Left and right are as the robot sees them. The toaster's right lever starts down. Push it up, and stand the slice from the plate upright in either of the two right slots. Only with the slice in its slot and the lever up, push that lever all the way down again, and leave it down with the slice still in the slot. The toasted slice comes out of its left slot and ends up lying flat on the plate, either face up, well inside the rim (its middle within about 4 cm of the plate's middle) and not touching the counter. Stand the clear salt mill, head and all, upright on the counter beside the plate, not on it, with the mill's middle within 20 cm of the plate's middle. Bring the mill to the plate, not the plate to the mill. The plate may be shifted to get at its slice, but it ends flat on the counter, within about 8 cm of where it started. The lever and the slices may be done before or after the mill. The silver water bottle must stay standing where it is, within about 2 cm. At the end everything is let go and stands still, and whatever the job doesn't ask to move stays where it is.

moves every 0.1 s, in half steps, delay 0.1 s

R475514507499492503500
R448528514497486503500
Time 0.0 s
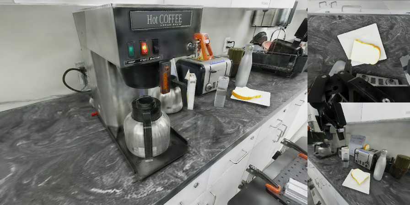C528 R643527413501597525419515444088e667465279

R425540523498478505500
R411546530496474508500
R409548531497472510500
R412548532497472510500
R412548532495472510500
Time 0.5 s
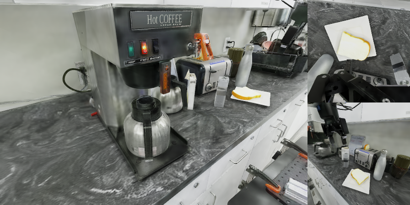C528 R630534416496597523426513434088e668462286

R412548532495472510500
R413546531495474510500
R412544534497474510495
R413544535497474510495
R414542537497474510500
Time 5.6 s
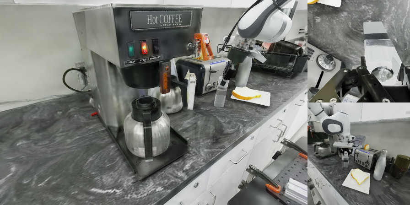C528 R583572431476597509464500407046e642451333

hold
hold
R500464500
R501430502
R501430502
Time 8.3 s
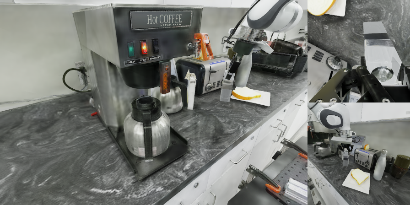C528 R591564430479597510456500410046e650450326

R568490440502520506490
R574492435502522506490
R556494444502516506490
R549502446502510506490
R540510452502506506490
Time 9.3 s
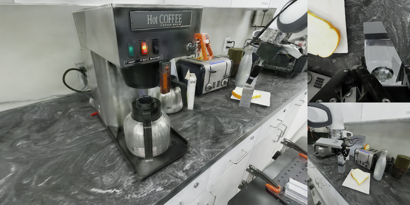C528 R609566420481597512444499417046e661452313

R502520487506500504490
R502520489504500505490
R502522493504500505490
R502524495504500505490
R501524496504500505490
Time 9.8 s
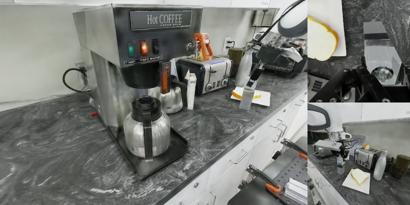C528 R609569418480597513443499418046e661452313

R498520494504498505490
R496516495504498505490
R494510496504498505490
R494508496504496505490
R494508496504496505490
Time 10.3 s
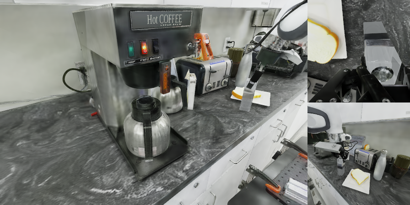C528 R610571418481597513443500418046e661452313

R494508496504496505490
R494506494
R494504494
R494500496
R496498495
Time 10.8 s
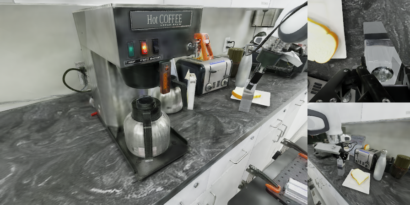C528 R609572418479597515444500417046e661452314

R498498494
R498498494
R499498496
R499498496
hold
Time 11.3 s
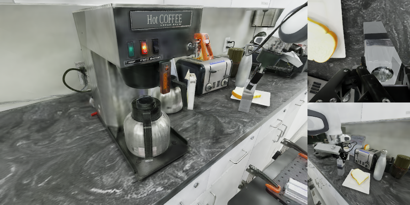C528 R609572418479597515444500417046e662452313

hold
hold
hold
R501498502500500500535
R501498502500500500535
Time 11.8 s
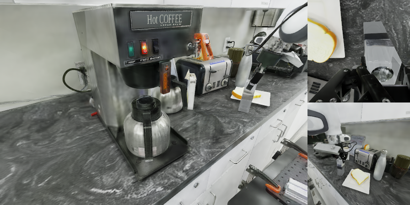C528 R609572418478597515444500417046e662452313

R501498502500500500535
R501500502499500498527
R503502501499500498518
R502504499499500498509
R502504499
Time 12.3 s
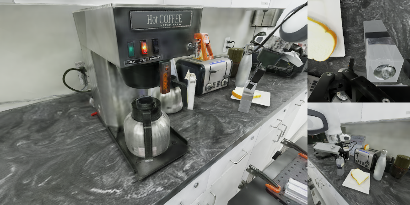C528 R609572418478596515444500417080e662453313

R502504499
R502504499
R502504499
R502504499
R502504499
R502504499
hold
R509466495
R517428489
R525394493500502500500
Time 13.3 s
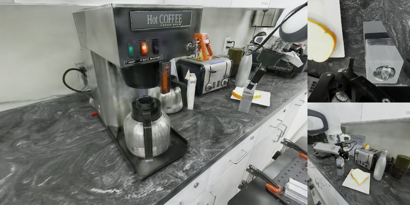C528 R609571417478597514445499417080e663453311

R533368499503506501500
R530394530508514506500
R525428559511520507500
R520464580511524507500
R517490594509526507500
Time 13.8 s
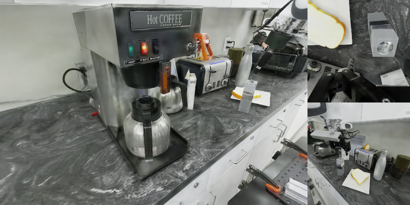C528 R612555421476595518441500419080e667455304

R512502610510528509500
R508508616510528511500
R501506591507522508500
R498516590509520507494
R498522594509522507494
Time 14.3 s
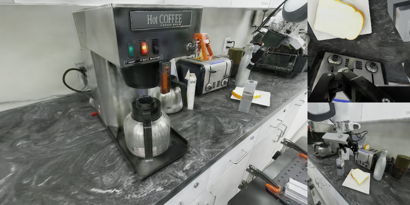C528 R615555437474592528430501429078e661452314

R501530604510524509495
R503524584508516506500
R505532585510516505492
R505538590510516505492
R505544598513518506493
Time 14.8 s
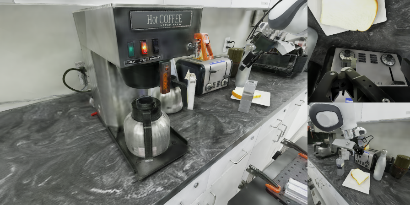C528 R614560449472590534422499437069e655451325

R507534580510514503500
R507538585511514500494
R505540590511514500494
R505546598513516500495
R502550599511514496500
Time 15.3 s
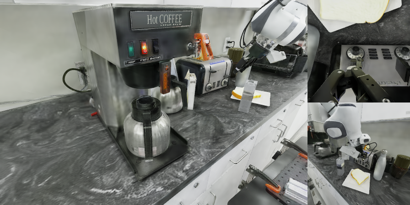C528 R614569461468586541416495445059e640452339

R496550591508510493500
R488546579506504494500
R489536564504502494500
R492530554
R495522544
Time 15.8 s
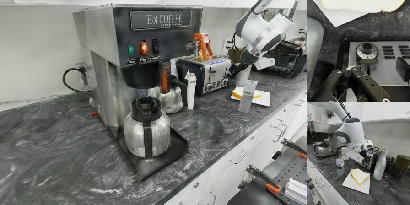C528 R612576471473585545414499449060e623457349

R495516540
R496512536
R494510532
R494510530
R493510528
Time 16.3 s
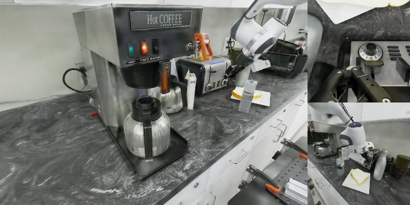C528 R610580475474585545414500449060e617461353

R495510527
R498506524
R500502519
R502498516
R501496515
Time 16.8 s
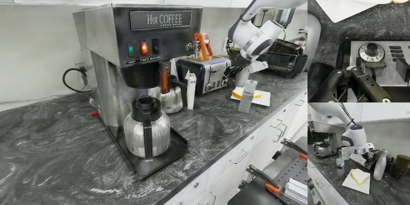C528 R609582477474586545414501449060e615463355

R501496515
R500496513
R501496510
R501498508
hold
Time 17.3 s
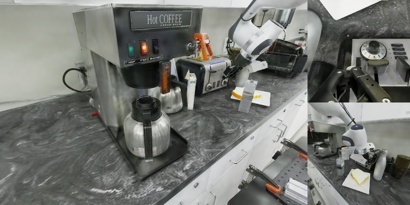C528 R610582479473585546414500449060e615463356

hold
hold
hold
R501500497500500500460
R501500497500500500460
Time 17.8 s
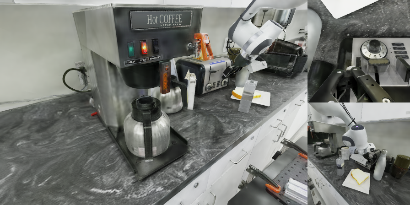C528 R609582479473585546414500449057e615463357

R501500497500500500460
R501500497500500500460
R501500497500500500462
R497500497498500501466
R497500497498500501466
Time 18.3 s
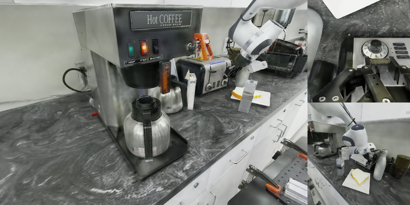C528 R610582479473585546414500449034e615463357

R497500497498500501466
R497500497
R497500497
R497500497
R497500497
R497474497
R497448497
R497422497
R497398497
R497380497
R497374497504500505490
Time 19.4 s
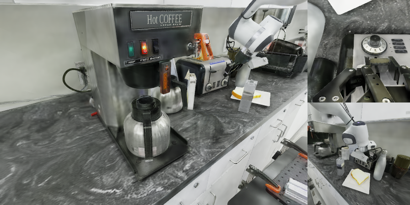C528 R610576479475586544414501449034e617461354

R497404497504500505490
R497438497
R497466497503502501522
R497482497500504500521
R497488497499504498521
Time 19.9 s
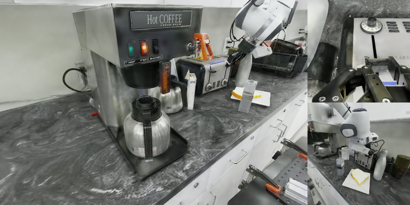C528 R610563479472585545415499448040e625456348

R499490496499502498515
R499492496500502500506
R501494497
R503496497
R503498497
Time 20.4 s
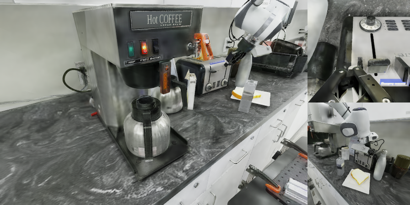C528 R609562480473585545414499449055e625456348

R502500495
R501502496
R501502496
R501504496
R501502496
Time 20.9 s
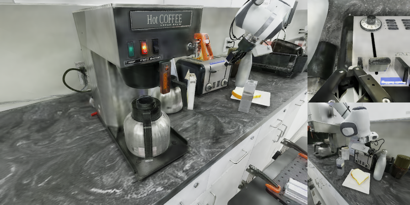C528 R609562479472585545414499449055e625456347

hold
hold
hold
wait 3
R515496476
R529490451
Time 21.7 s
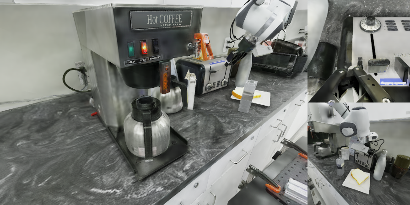C528 R610562479473585545414500449055e627456347

R531488444
R532512442491502499500
R534540445484504497500
R528542460483504495500
R524562477480506492500
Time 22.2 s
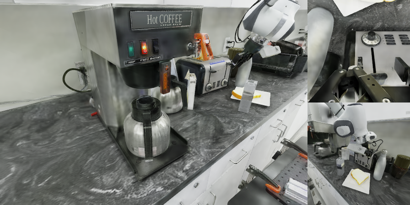C528 R616565469476588542414500450055e633453343

R520570491477506489500
R521578499476506487500
R522564509481506488500
R521556518483506489505
R516548522484506491505
